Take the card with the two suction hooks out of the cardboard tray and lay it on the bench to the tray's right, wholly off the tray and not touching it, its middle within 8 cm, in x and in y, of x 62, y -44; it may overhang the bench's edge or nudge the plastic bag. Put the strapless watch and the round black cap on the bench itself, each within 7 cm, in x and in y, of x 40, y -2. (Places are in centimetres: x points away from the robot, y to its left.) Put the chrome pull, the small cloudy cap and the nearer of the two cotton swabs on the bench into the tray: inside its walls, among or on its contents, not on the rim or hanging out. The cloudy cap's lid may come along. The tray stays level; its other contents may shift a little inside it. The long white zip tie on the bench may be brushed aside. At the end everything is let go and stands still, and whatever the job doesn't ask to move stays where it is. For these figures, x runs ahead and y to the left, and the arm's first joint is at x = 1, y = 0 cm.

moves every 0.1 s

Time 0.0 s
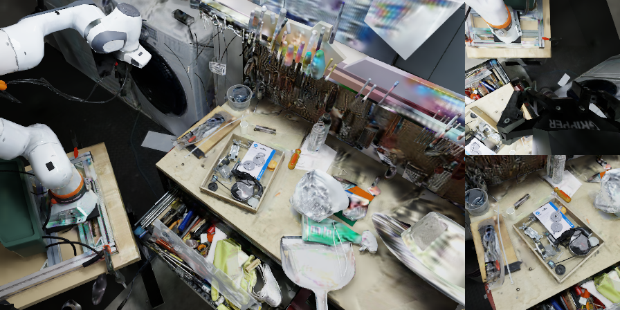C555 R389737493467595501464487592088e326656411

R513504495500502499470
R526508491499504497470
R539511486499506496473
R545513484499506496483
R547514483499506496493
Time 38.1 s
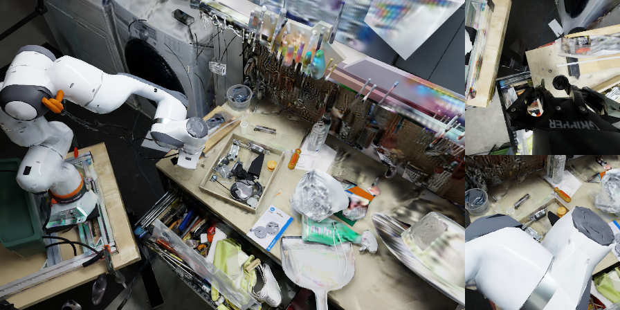C555 R447787444476593529581502559050e365658420

R457501519515500508500
R460507517512500506500
R463511516509500503500
R469516514506500501500
R474517514504500499500
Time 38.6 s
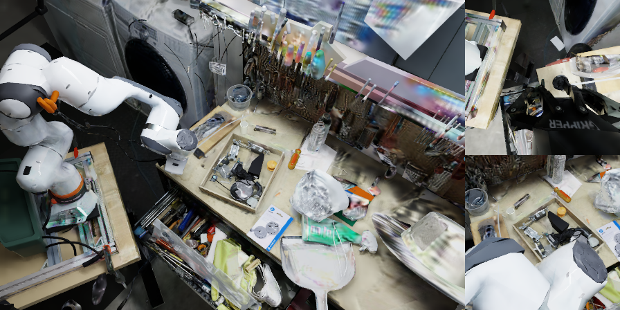C555 R432792449468586539580503560050e362657420

R486514512502500497500
R494515509502500496500
R500515507502500496500
R504515506502500496500
R505515506502501497500
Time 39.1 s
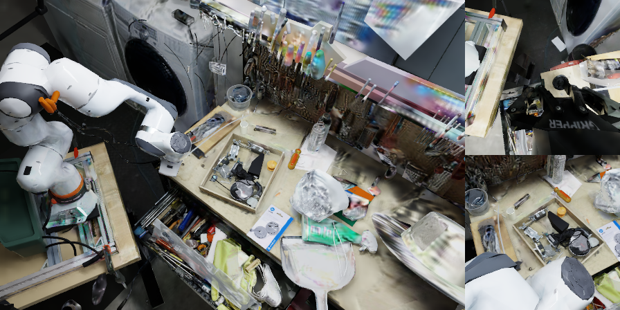C555 R427797451468586539580503560050e361657421

R507514506502501497500
R508514506502500498500
R509514506502500498500
R509514507502500498500
R510513507502500497500
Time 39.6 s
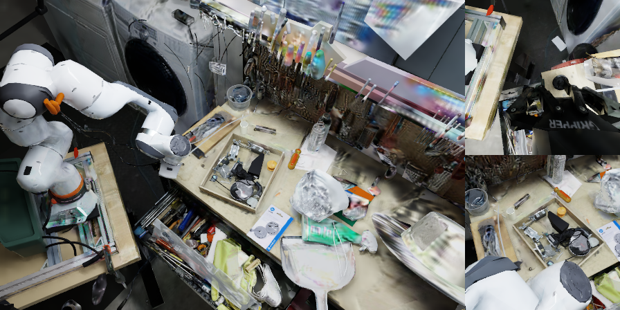C555 R426800450468586539580503560050e364658421

R510513507502500497500
R510510507502500497500
R509508507502501498500
R509507506
R509507506
R509507506
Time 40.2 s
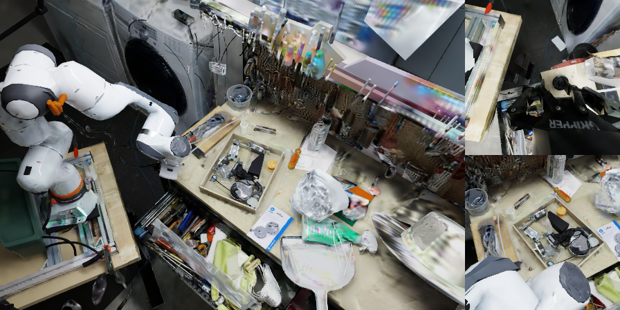C555 R426801451468586539580502560050e365658420

R509506506
R508506505
R507505503
R506505502
R505505501
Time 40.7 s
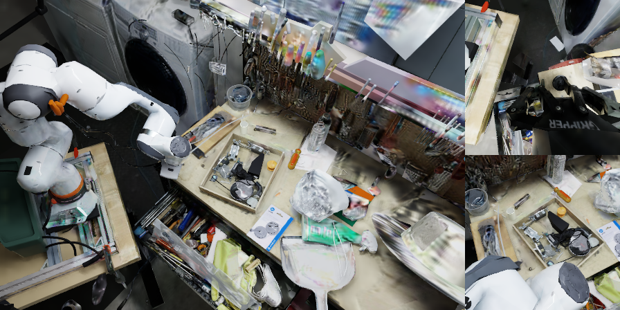C555 R427802452470586540580500560050e366658420

R504504501
R504504500
R503504500
R503504500
R503504500
R503504500
R503504500
R503504500
R503504500
R503504500
R503504500
R502501500
R501497500
R501493500
R501488500
R501481499
R500473498
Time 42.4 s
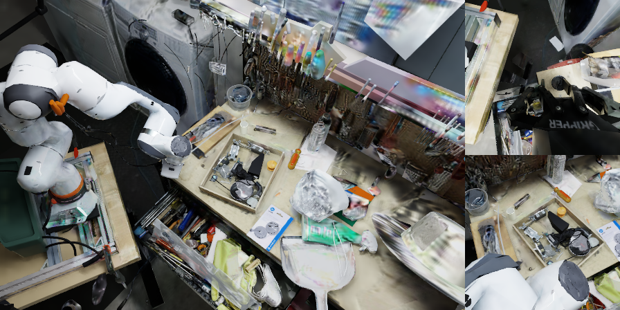C555 R429801452471587541580499560050e366658421

R499474498
R496476498
R494481498
R493485497
R492487497
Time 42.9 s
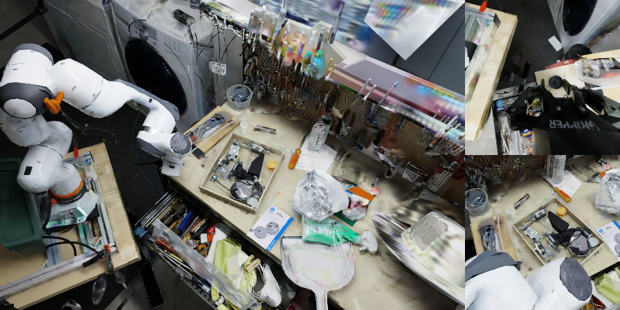C555 R430798453472587541580498560050e363657421

R492487497
R494488497
R496491497
R497496498
R497500499
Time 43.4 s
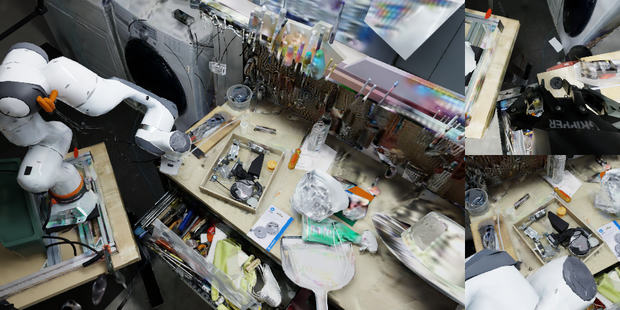C555 R429794452470586541581500559050e360657421

R498502499
R498503499
R499503499
R500502500
R501502500
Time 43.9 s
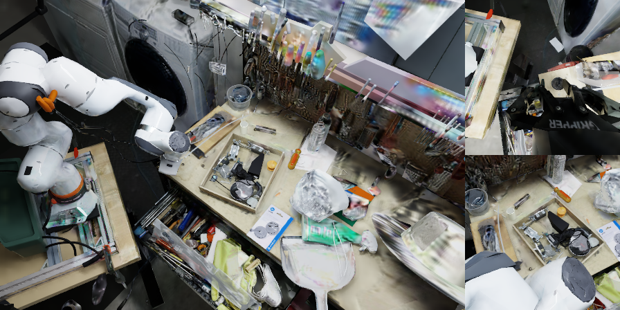C555 R428795452470586541581500559050e360657421

R502501500
R502501500
R502501500
R502501500
R516499495497497496500
R529496489494495493500
R542494485491494491500
R549493484490494490500
R551494485490494490500
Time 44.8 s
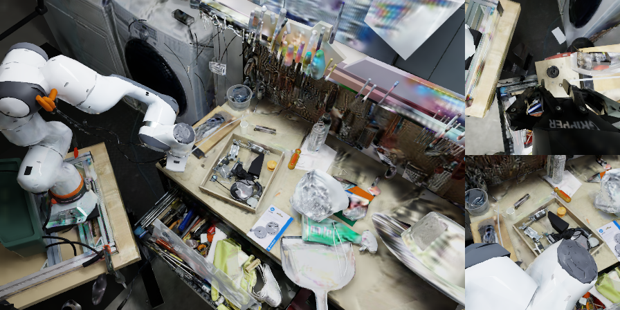C555 R437792447476592530576499565050e360657421

R552495485491494490500
R552497485491494490500
R552497485491494491500
R552497485491494491500
R552497486491493491500
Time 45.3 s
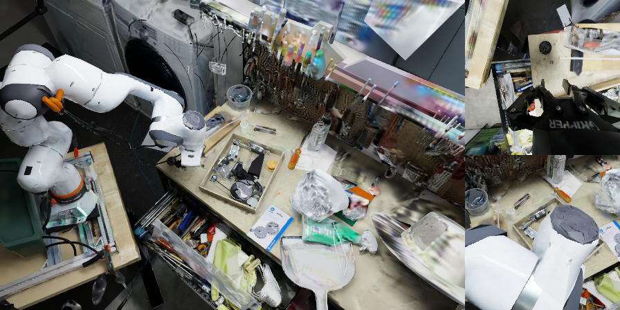C555 R454789439486598515569499572050e365658420

R539500491494495493500
R536500493494496494500
R534500493495496494500
R534500493495496494500
R526501496497498496500
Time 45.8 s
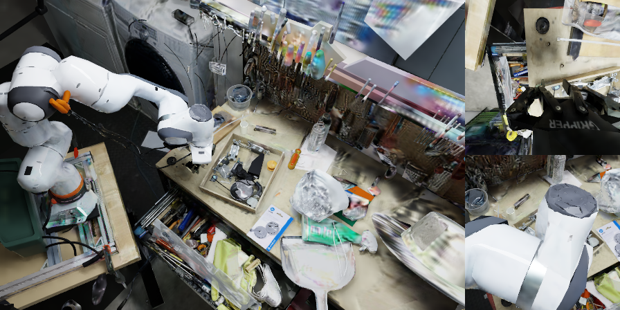C555 R466787435493600506565499576050e369659420

R523502497497498496500
R522502498497498496500
R521502498497498496500
R519502499498498497500
R518502499498498498500
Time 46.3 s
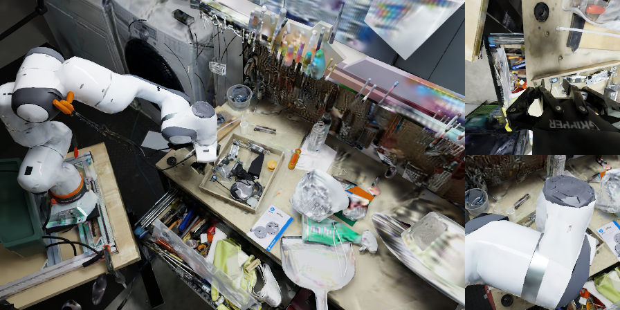C555 R471786433497600502563500578050e371660419

R517502499499499498500
R517503499499499497500
R517503499499499497500
R514503500
R511504502
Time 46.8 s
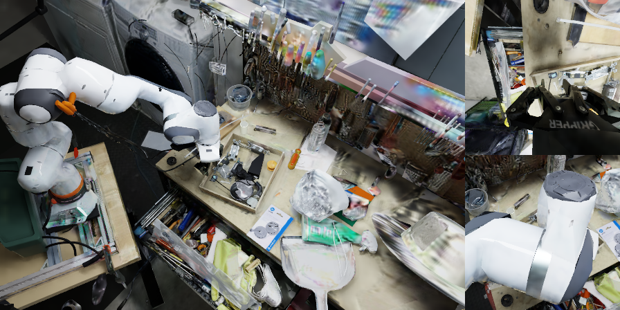C555 R474785431499600500561500579050e372660419

R508504503
R507504503
R507504502
R507504502
R506504502
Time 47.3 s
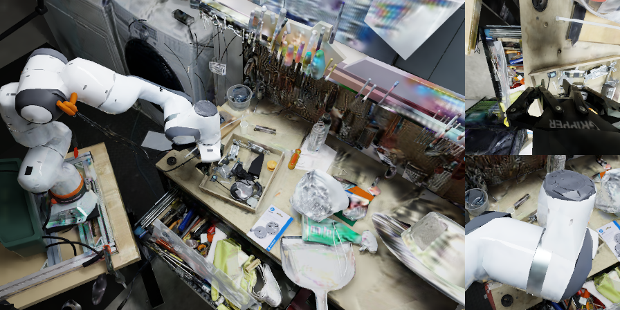C555 R475786432500600500561500579050e373661419

R504503502
R503501501
hold
hold
hold
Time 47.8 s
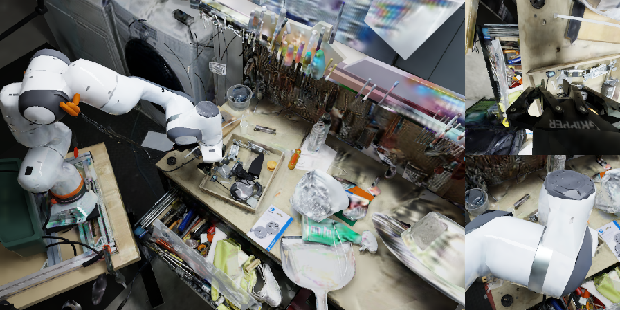C555 R477786432500600500561499579050e374661419

hold
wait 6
R499511500500500500487
R501522500500501500487
R501529501500501500490
R502533501
